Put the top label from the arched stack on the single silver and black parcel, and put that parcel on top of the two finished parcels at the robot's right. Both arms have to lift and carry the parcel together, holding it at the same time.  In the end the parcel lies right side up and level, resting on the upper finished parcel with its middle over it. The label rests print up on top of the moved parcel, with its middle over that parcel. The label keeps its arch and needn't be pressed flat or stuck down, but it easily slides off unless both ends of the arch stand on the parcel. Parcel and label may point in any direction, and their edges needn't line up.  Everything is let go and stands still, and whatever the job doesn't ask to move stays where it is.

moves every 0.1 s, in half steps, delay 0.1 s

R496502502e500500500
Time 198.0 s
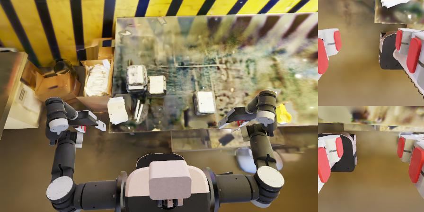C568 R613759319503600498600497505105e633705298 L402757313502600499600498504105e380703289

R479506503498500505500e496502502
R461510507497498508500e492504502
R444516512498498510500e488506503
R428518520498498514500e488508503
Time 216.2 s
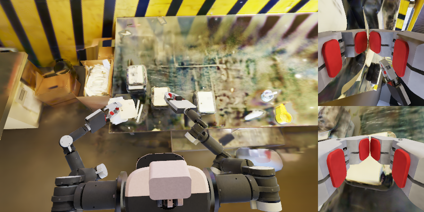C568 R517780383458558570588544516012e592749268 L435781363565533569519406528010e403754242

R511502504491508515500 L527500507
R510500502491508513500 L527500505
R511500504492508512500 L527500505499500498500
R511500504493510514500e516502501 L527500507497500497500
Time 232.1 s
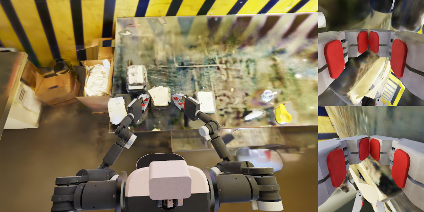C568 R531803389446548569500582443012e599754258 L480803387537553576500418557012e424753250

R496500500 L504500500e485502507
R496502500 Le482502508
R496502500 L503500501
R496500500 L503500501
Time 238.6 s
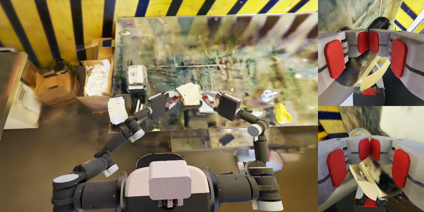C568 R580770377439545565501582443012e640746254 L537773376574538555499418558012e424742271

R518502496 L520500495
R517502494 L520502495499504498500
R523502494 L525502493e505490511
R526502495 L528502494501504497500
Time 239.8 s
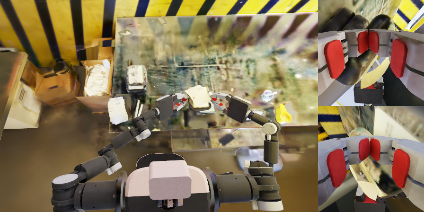C568 R595772374438545564502582443012e646742252 L552774373580534550499418558012e430737275

R514504496 L517504494
R514504496 L515502495
R512504497 L514502496
R510504498 L512502497499502498500
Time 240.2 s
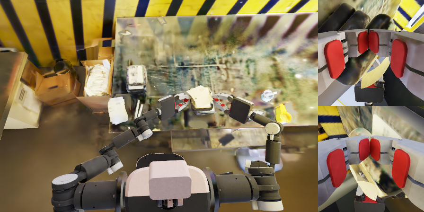C568 R598772373438545564502582443012e647741251 L555775372580533549499418557012e432735276

R509504496501498502500 L512502497
R507502497 L510502498
R508502498 L510502498
R505502498 L508500498
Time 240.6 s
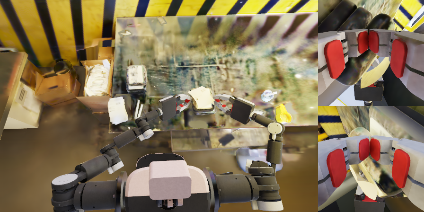C568 R601774372437545563501582443012e648741251 L558776372581533548499418558012e434734277

R504502498 L508500498500502500500
R504504498 L508502498
R503502497 L505502498
R503502497 L505500498
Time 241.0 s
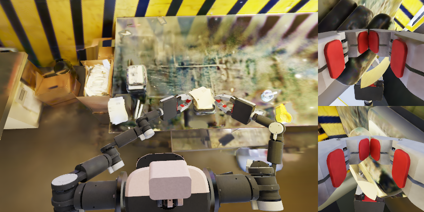C568 R602774372437545563501582443012e648740251 L559776371581533548500418558012e435732278

R504502498 L506500499
R504502498 L504502498501502497500
L504500498
R501502497 L504502498
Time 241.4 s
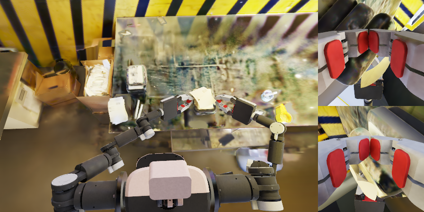C568 R603774372437545563501582443012e648740251 L560777371582532547499418558012e435731278

R504502498 L505502498
R504502498 L505502498
R502502499 L504500500
R502502499 L504500500
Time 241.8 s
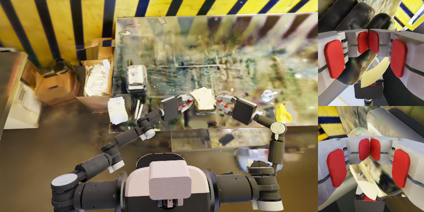C568 R604775371437545563501582443012e649740251 L561777371582532547499418558012e436731278

R503502497 L505502498
R503502497 L505500498
hold
hold
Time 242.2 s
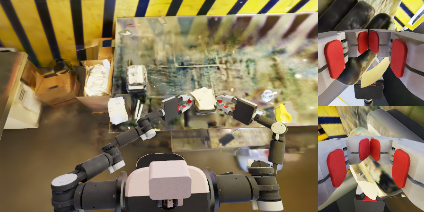C568 R605775371437545563501582443012e649740251 L562777371582532547499418557012e437730278

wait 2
R497504499 L500504500
R497506499 L500506500
R498508501 L500506500
R498510501 L502508499
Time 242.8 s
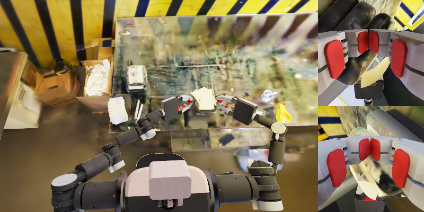C568 R605776371437545563501582443012e649740251 L562778371582532547499418557012e437729279

R497508499 L502508499
R499506498 L500506500
R499504498 L499502498
R500502500 L497500499
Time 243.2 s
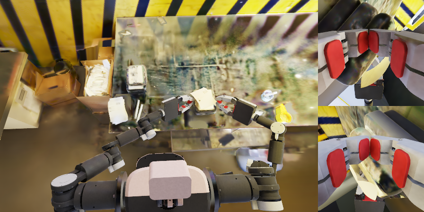C568 R605777371437545563501582443012e648740251 L562779371582532547499418557012e437729279

R504502500 L496500500
R506500499 L493500499
R509500500 L489500501
R511500499 L487502501
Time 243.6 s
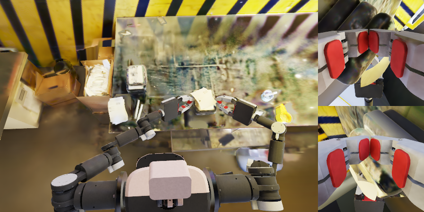C568 R605777371436545563502582443012e649740251 L562778370583531547499418557012e436730279

R508502498 L491502500
R507502501 L491502500
R509500500 L491502500
R509500500 L491502500
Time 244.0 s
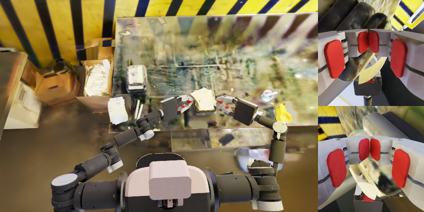C568 R607778371436545563502582443012e649739252 L560777370583531547499417556012e434732279

R507500501 L491502500
R506500499 L493502499
R506502499 L493502499
R504502500 L496502500
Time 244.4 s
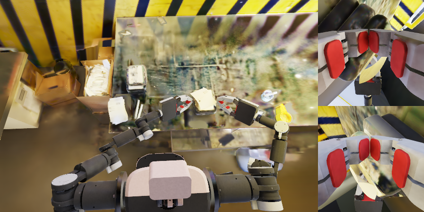C568 R608778371436545563502582443012e650739252 L558778370583531547499417556012e432733278

R504500500 L496502500
R504500500 L496500500
R504500500 L496500500
R504500500 L496500500
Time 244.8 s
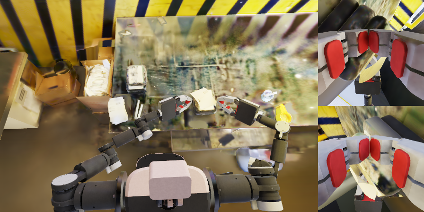C568 R609778371436545563502582443012e650738252 L558777370583531547499417556012e431733278

R504500500 L494502501
R504500500 L494502501e503506492
R504500500 L496500500e505508491
R504498500 L494498501
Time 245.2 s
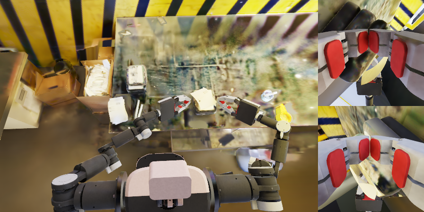C568 R610777371436545563502582443012e651738253 L556779370583532547500417556012e431734277

R504500500 L496500500
R504500500 L496502500
R504500500 L493500499
L496500500
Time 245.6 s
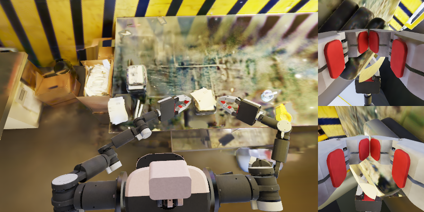C568 R611777371436545563502582443012e651737253 L556777370583531547499417556012e431735277

hold
hold
hold
hold
R510494498500500500540 L490496498500500500540
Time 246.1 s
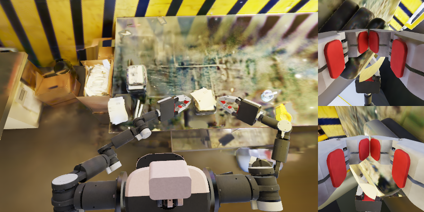C568 R611777371436545563502582443012e651737253 L556777370583531547499418557012e430736276

R519490494500500500540 L478490495500500500540
R518492496500500500523 L481492498500500500523
R523476492500500500512 L478478495500500500512
R530454489 L467456491
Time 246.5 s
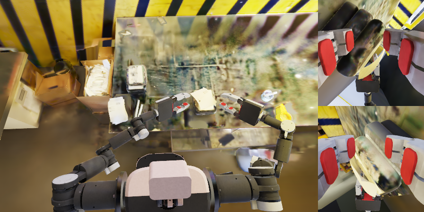C568 R615774369436545562502582443064e654735253 L551774369583531546499418557064e426739275

R532442488 L466440489
R529434487 L469436490
R521442488 L477442493
R517452490 L481450493e499506494
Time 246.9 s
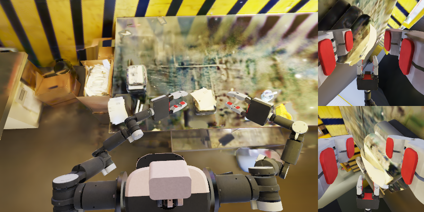C568 R621761367436545563502582443064e657730252 L545761367583531546499418557064e421741273

R509474496 L489476496e506504493
R503494501 L497496499
hold
hold
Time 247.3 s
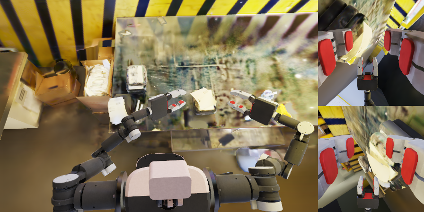C568 R623758366436545563502582443064e659728252 L543758367583531547499418557064e421742272

hold
hold
hold
hold
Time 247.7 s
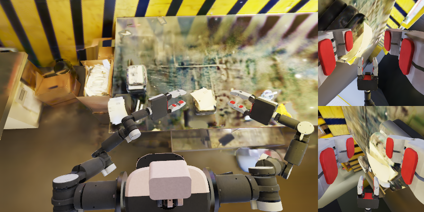C568 R623758366436545563502582443064e659729252 L543758367583531547499418557064e421742272

hold
hold
hold
hold
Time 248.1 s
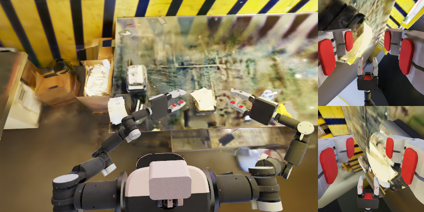C568 R623758366436545563502582443064e659729252 L543758367583531547499418557064e421742272

hold
hold
hold
hold
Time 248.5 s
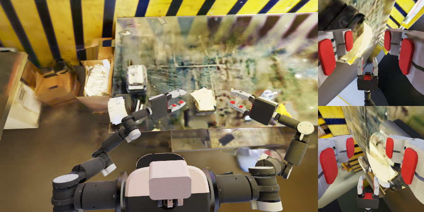C568 R622758366436545563502582443064e659729252 L543758367583531547499418557064e421742272

done
